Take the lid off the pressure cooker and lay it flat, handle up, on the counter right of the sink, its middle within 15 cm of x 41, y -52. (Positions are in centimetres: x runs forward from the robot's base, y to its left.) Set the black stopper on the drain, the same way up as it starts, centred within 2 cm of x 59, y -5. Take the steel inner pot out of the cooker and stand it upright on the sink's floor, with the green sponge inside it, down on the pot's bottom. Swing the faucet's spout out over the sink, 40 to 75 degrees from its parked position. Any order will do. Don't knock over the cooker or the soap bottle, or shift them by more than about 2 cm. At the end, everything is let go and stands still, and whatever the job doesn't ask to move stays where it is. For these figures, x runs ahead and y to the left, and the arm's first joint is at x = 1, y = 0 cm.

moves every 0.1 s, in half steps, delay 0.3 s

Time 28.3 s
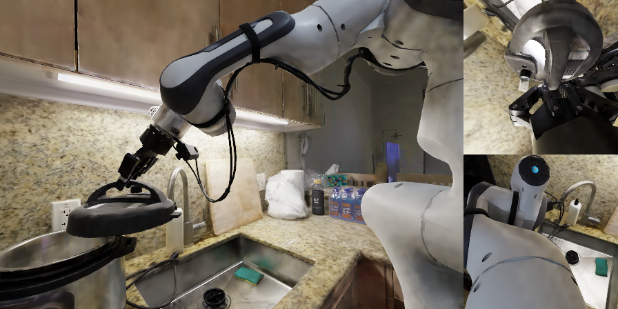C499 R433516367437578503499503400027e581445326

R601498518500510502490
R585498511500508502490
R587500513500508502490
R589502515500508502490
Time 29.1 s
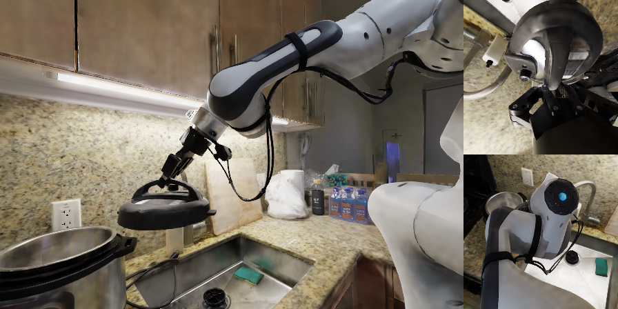C499 R455517377437577509490503401027e600448323

R592514531500516498490
R575510522500514498490
R576512526500518500490
R574514530500522500490
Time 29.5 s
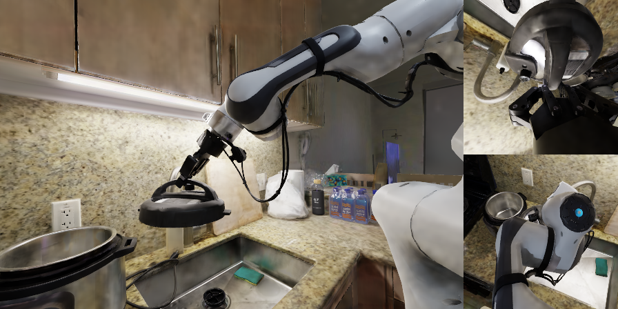C499 R465518383437577512484503401027e607450320

R580518540502526500490
R564512530502520500490
R562514537504522500490
R560516543502524502490
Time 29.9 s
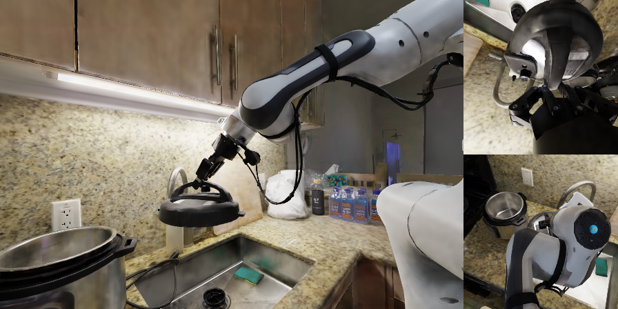C499 R476521389439577518474502403027e611452315

R565520552504528502490
R554516541504522502490
R555520545504522500490
R555522549504524500490
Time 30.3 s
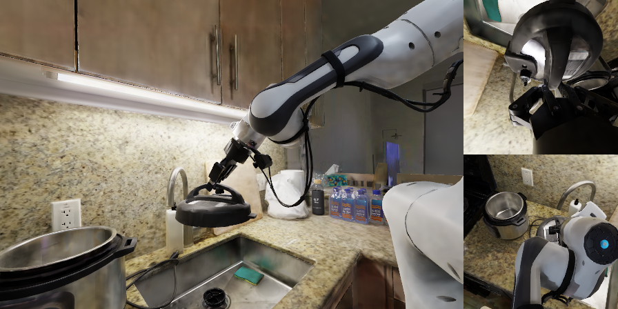C499 R485524396441577524463501407027e613452311

R559526559504526500490
R549522549504522500490
R549526553502522498490
R551528557502524498490
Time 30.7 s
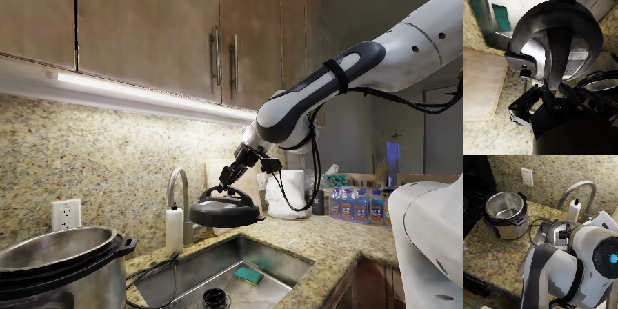C499 R492526403444577530454501411027e612452308

R560532567502528498490
R549526555504522498490
R551528559504524498490
R553530561502524500490
